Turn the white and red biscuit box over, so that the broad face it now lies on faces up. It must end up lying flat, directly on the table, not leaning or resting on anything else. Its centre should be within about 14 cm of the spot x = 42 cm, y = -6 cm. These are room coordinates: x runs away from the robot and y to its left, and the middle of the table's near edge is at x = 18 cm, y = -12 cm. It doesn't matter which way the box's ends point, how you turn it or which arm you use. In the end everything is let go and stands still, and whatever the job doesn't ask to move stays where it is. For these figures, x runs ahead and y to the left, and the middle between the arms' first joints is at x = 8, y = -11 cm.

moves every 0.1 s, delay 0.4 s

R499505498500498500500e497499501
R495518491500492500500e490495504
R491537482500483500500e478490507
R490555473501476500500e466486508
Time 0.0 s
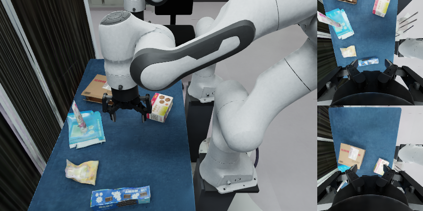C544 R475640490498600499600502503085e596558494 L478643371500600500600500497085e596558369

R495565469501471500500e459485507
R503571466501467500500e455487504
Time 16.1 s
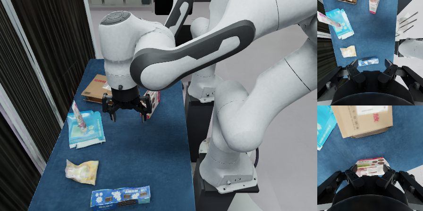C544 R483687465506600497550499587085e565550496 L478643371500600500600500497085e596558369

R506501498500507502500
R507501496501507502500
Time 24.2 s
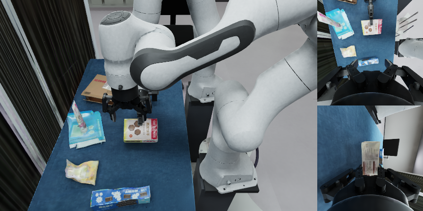C544 R480705420501541409501409459039e513565483 L478643371500600500600500497085e596558369

R500501500500501500521
R500501507500501500521
R500500514500500500514
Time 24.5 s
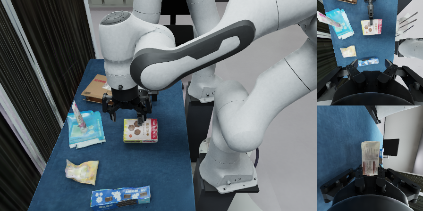C544 R480705420501541409501409459039e513565483 L478643371500600500600500497085e596558369

R500500522500500500505
R500498524
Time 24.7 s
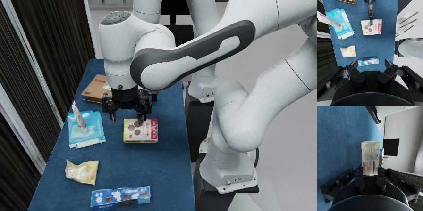C544 R480705420501541409501409459043e513565483 L478643371500600500600500497085e596558369

R501496524
R501494523
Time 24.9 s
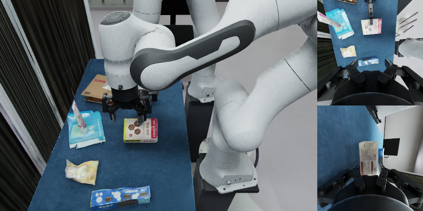C544 R480705421501541409500409459058e513565483 L478643371500600500600500497085e596558369

R500482522499499500510
R501471520499499500510
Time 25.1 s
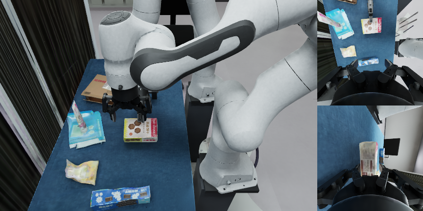C544 R480705426500542409500409458060e513565485 L478643371500600500600500497085e596558369

R501454515500500500522
R502446510500500500515
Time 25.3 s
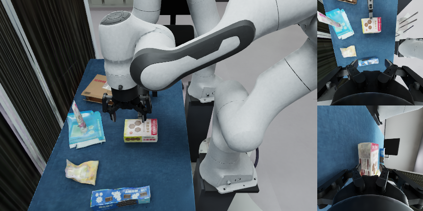C544 R480705430500542409500409458060e513564487 L478643371500600500600500497085e596558369

R503465504500499499512
R502490503
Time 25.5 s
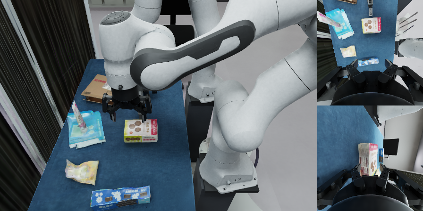C544 R479701434501541409500409459067e517562489 L478643371500600500600500497085e596558369

R502508502
R500504501
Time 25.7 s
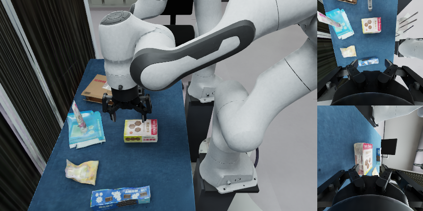C544 R479692437500541409501409459077e527557491 L478643371500600500600500497085e596558369

R498497500
R500498500
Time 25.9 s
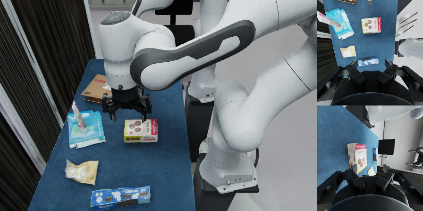C544 R480684437501541409500409459085e535553492 L478643371500600500600500497085e596558369

hold
hold
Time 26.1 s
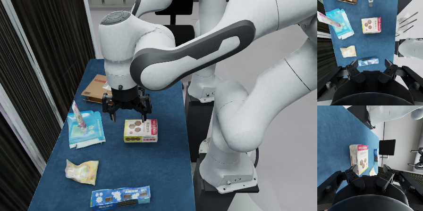C544 R480687438502541409500409459085e533554492 L478643371500600500600500497085e596558369

hold
hold
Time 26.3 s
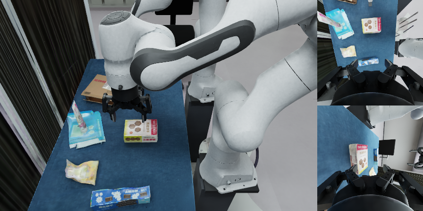C544 R480686438501541409500409459085e533554492 L478643371500600500600500497085e596558369

hold
hold
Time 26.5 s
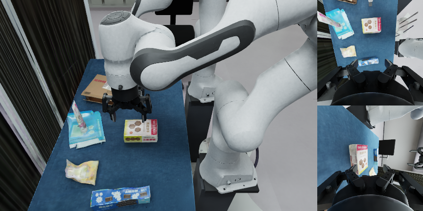C544 R480686438501541409500409459085e534554492 L478643371500600500600500497085e596558369

hold
hold
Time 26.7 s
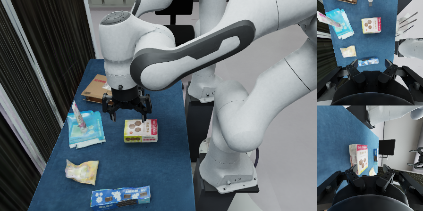C544 R480686438501541409500409459085e534554492 L478643371500600500600500497085e596558369

hold
hold
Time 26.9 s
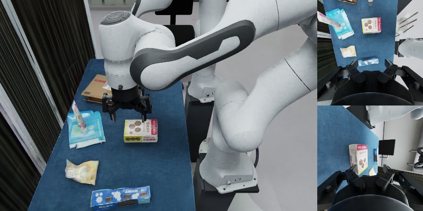C544 R480686438501541409500409459085e534554492 L478643371500600500600500497085e596558369

hold
hold
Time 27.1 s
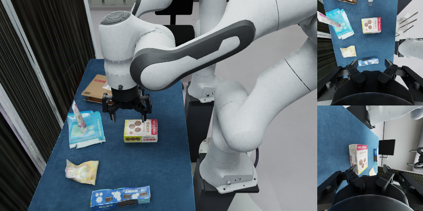C544 R480686438501541409500409459085e534554492 L478643371500600500600500497085e596558369

hold
hold
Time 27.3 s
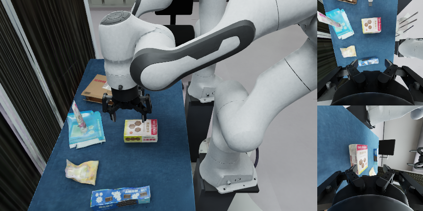C544 R480686438501541409500409459085e534554492 L478643371500600500600500497085e596558369

done
